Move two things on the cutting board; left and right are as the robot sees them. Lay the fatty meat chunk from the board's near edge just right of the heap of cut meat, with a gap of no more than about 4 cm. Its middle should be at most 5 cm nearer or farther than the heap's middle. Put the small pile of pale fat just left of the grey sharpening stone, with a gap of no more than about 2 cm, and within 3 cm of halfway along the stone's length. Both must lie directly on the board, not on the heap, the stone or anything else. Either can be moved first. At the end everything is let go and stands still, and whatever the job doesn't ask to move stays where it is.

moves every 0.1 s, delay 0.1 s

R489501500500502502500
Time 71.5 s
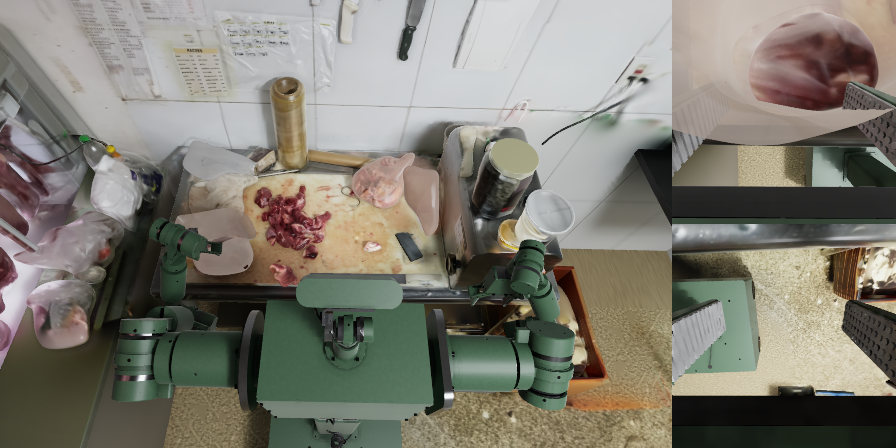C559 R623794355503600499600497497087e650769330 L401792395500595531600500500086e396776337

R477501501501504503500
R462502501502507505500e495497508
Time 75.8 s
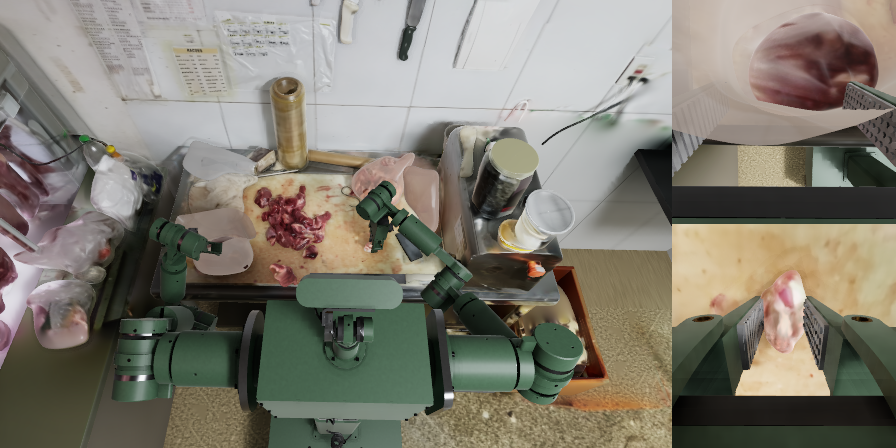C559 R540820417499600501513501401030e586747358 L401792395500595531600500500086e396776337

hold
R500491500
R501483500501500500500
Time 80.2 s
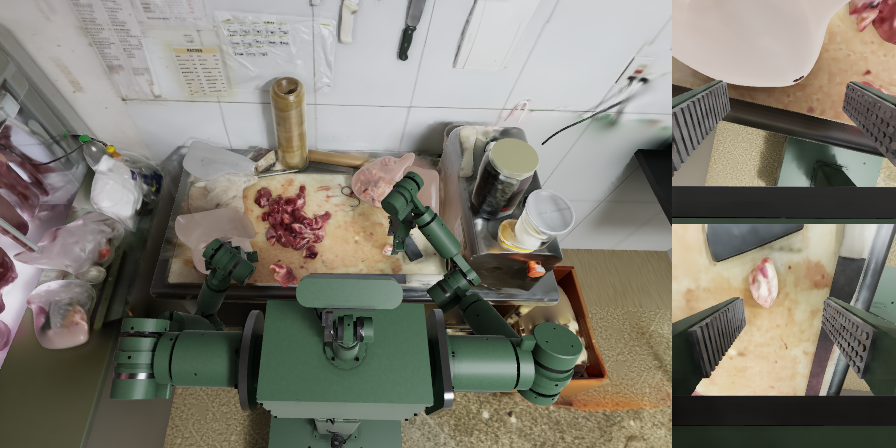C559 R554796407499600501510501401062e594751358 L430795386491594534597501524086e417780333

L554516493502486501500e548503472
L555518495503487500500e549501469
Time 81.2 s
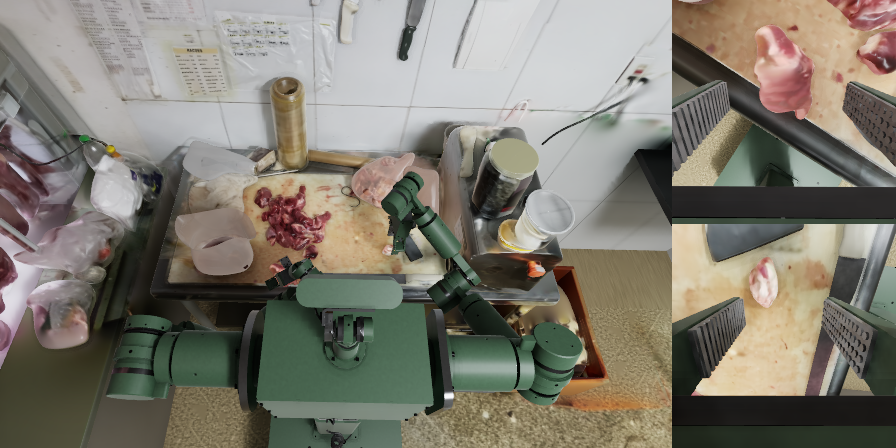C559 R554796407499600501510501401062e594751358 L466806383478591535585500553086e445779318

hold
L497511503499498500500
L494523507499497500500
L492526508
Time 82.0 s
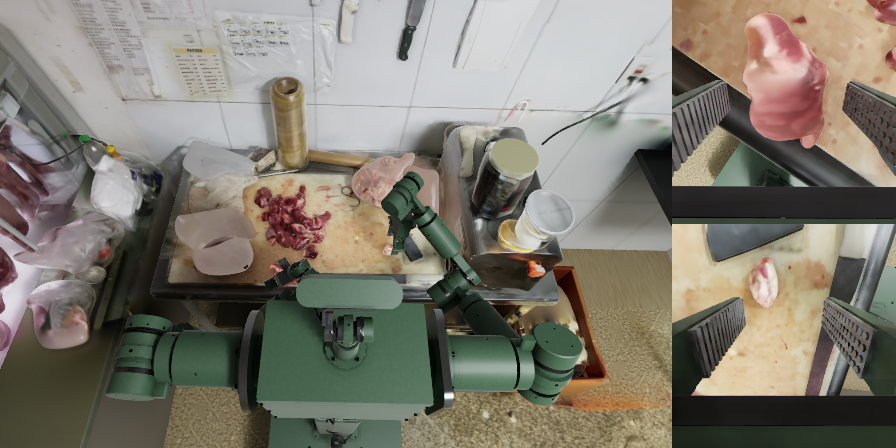C559 R554796407499600501510501401062e594751358 L463820388477591534583500555086e439782315

L499502500500500500466e503500495
L500500499500500500474
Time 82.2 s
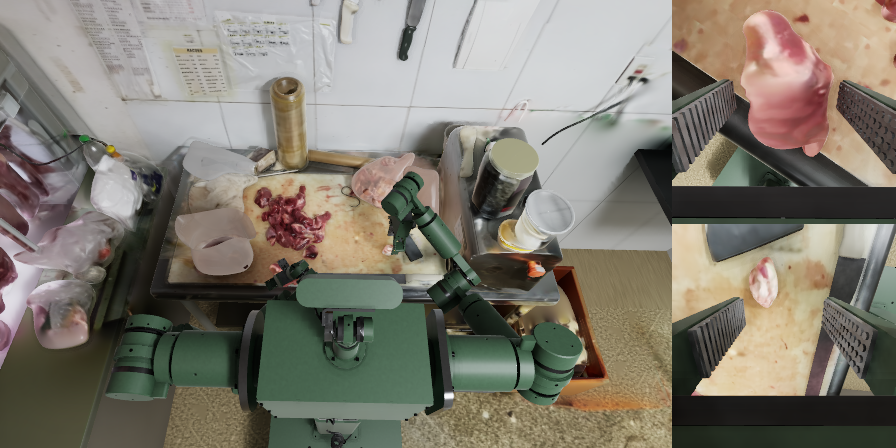C559 R554796407499600501510501401062e594751358 L462821388477591534583500555070e439783314

L500500500500500500492
L500500500500500500494
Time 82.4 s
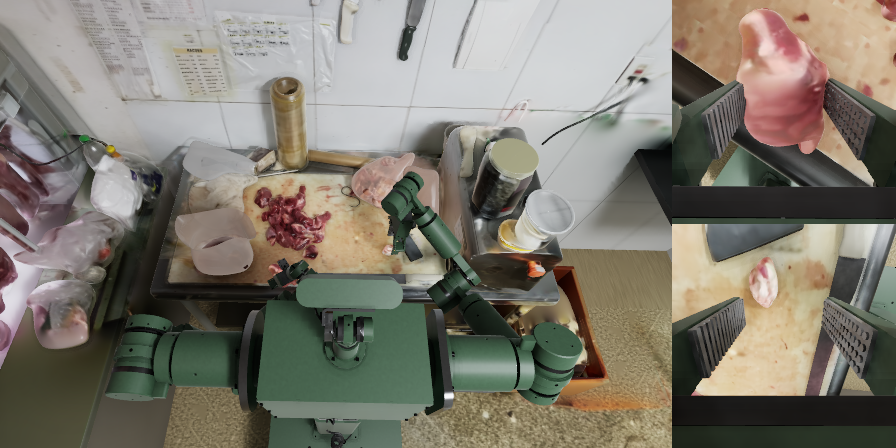C559 R554796407499600501510501401062e594751358 L463821388477591534583500555058e439783314

L500500500500500500494
L500500500500500500494
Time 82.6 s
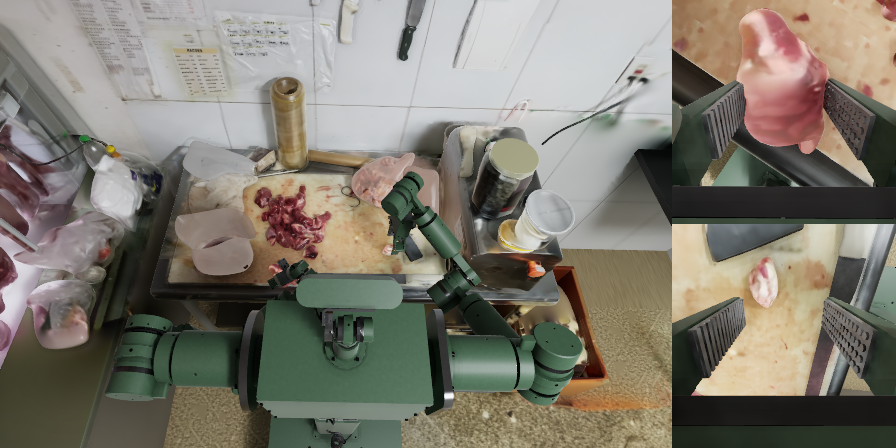C559 R554796407499600501510501401062e594751358 L463821388477591534583500555058e439783314

L500500500500500500504
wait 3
L500492501
L500484501
L503475503
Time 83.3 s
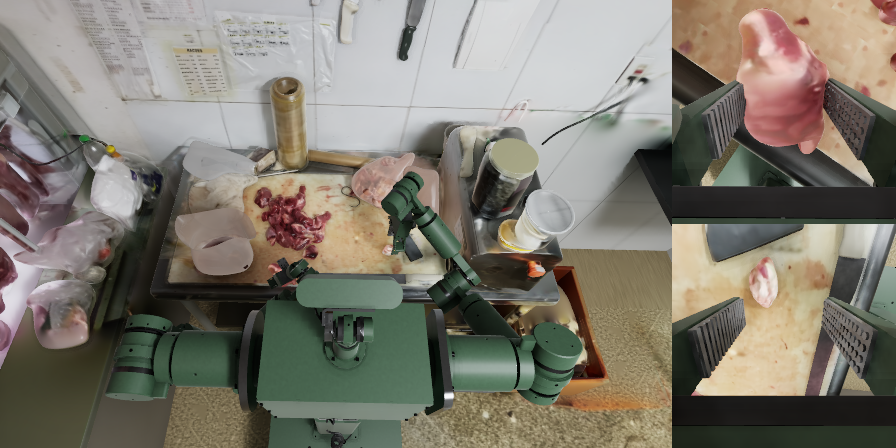C559 R554796407499600501510501401062e594751358 L462819388477591534583500555058e440782315

L505469504
L507473506
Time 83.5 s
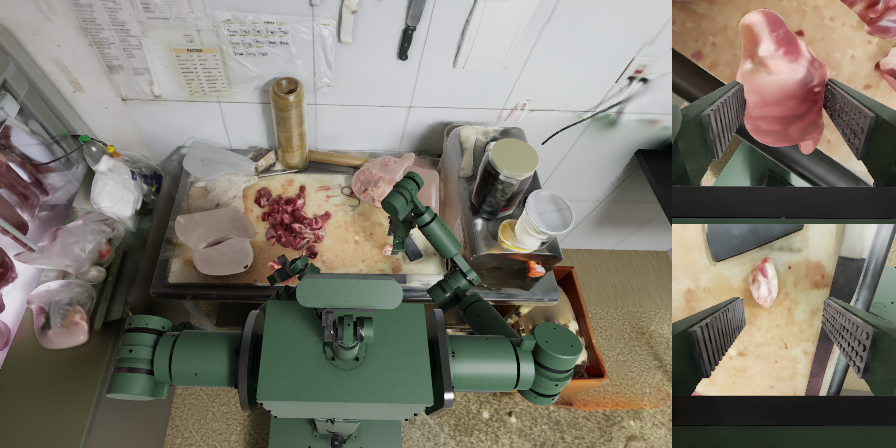C559 R554796407499600501510501401062e594751358 L463813388477591533583501555058e443780317

L507479506
L504489503
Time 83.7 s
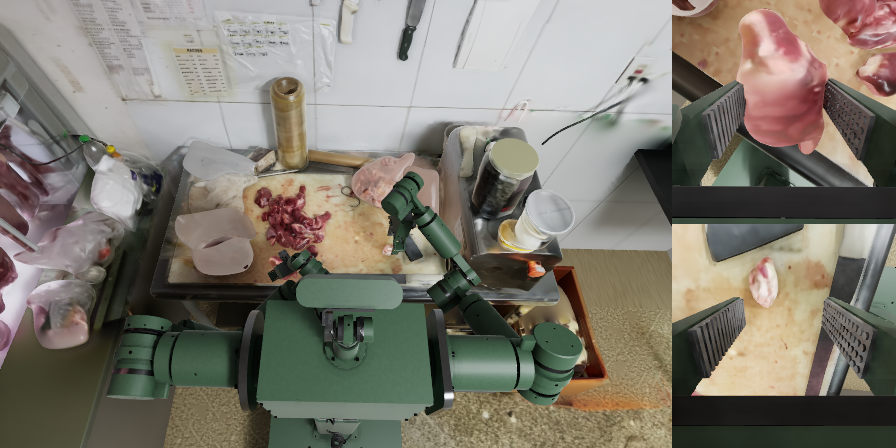C559 R554796407499600501510501401062e594751358 L464808389477591534583500555058e446778320

L501497502
hold
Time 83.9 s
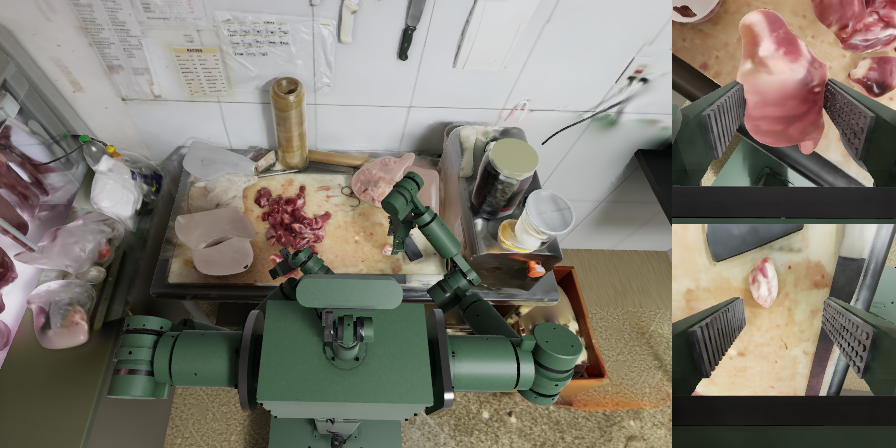C559 R554796407499600501510501401062e594751358 L465806390477591534583500555058e447777321

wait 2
L507500506500506501500
L513500512500511501500
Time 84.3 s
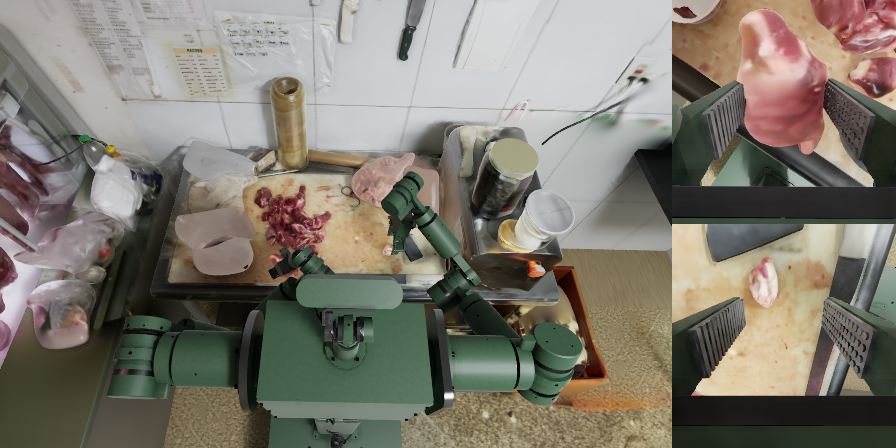C559 R554796407499600501510501401062e594751358 L466806391478591534584500554058e447777322

L521499520500516500500
L527499526500521500500
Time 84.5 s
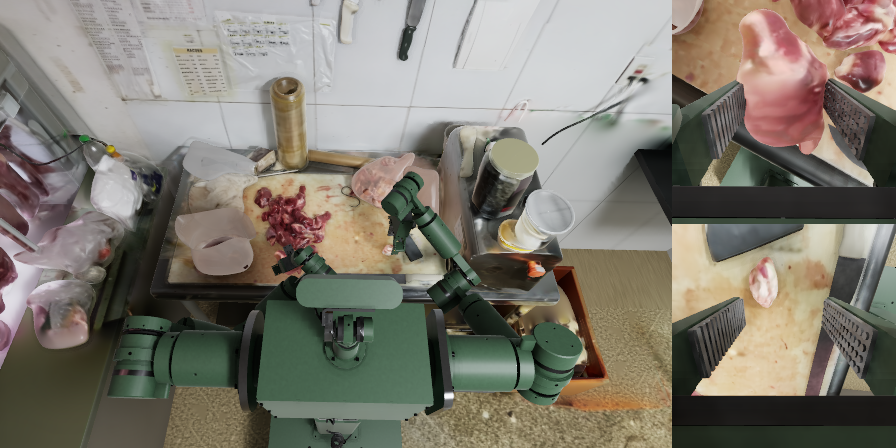C559 R554796407499600501510501401062e594751358 L470806394481591536590501545058e446776324

L529498528500523500500
L530498530500524500500
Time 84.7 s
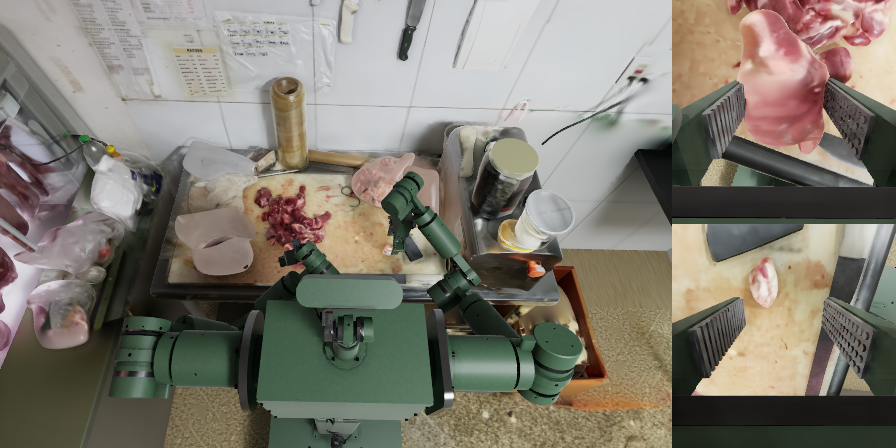C559 R554796407499600501510501401062e594751358 L476806400488591539596501528058e446775327

L530498530500524500500
L531498530500524500500e489488528
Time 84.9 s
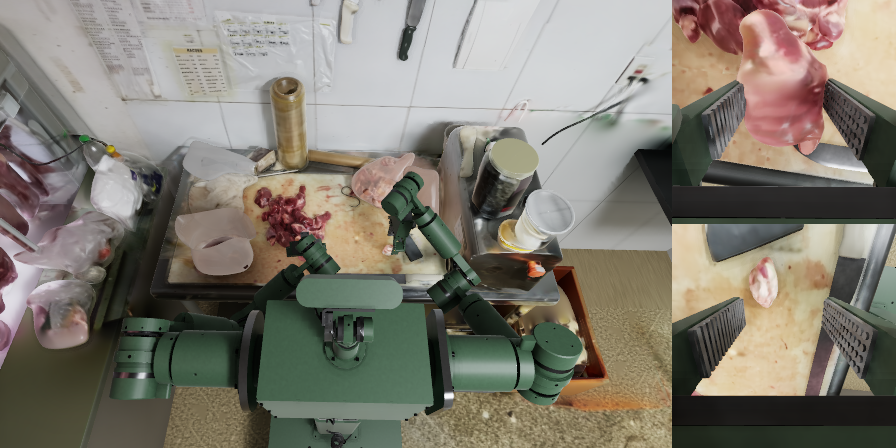C559 R554796407499600501510501401062e594751358 L484806406496591540600501509058e444773332

L530498530500524500500e489485530
L530497532501525500500
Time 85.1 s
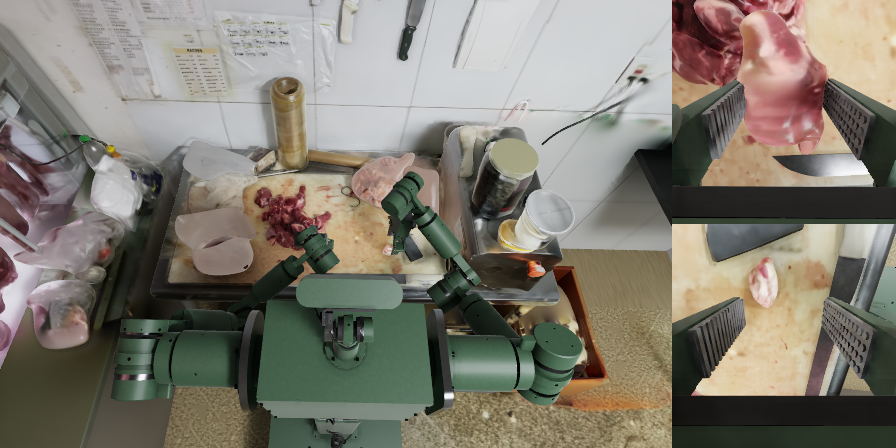C559 R554796407499600501510501401062e594751358 L491805413504592540599500490058e442770338

L531497531501524500500
L530498530500524501500
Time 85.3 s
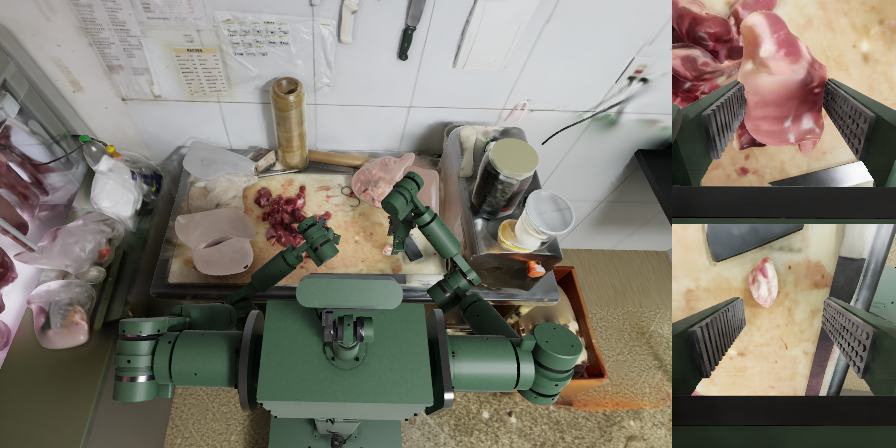C559 R554796407499600501510501401062e594751358 L498805419512591539596500471058e441766344

L530498530500524501500
L531497531500524500500e495466532
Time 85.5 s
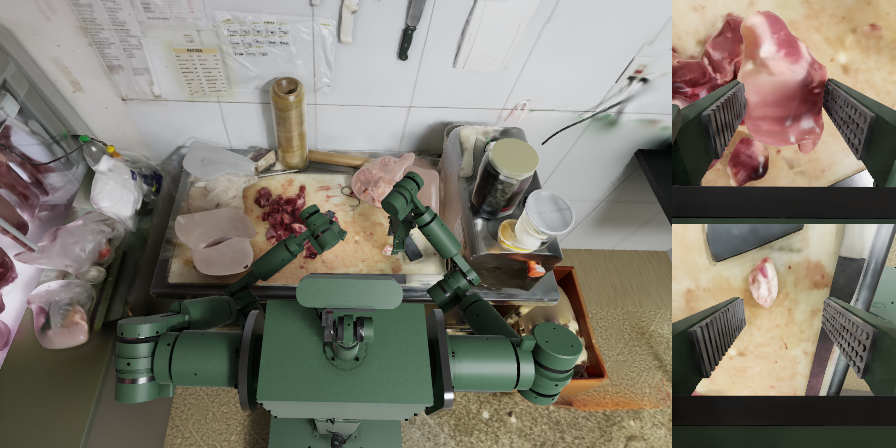C559 R554796407499600501510501401062e594751358 L505805426518592536588501453058e441761350

L523501524500520500500e493470527
L514504520501516500500
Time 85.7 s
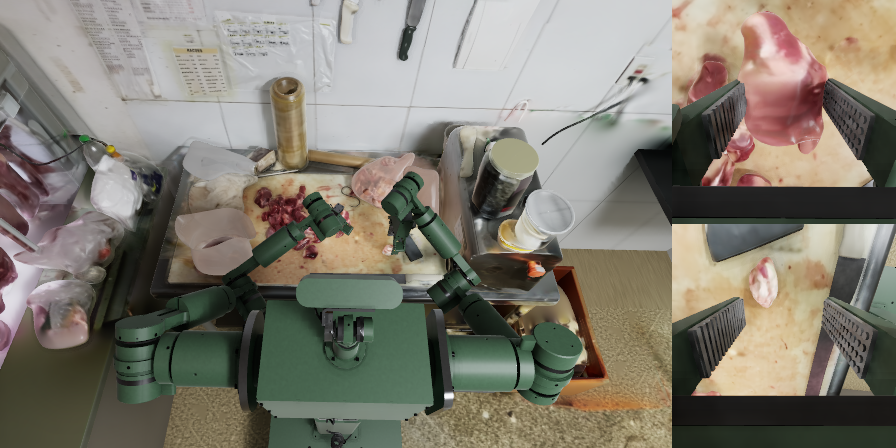C559 R554796407499600501510501401062e594751358 L512805431525592532578500438058e440754356

L507519513500508500500
L501531508
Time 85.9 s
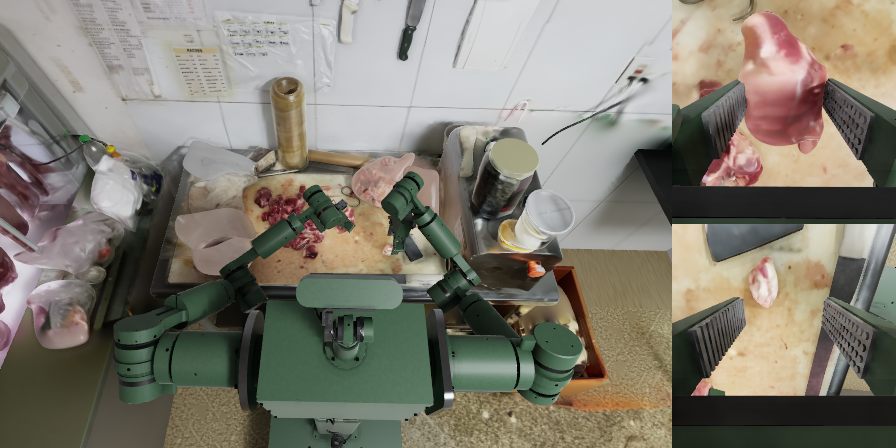C559 R554796407499600501510501401062e594751358 L515806434528591530572501431058e439750358

L499528503
L498521501
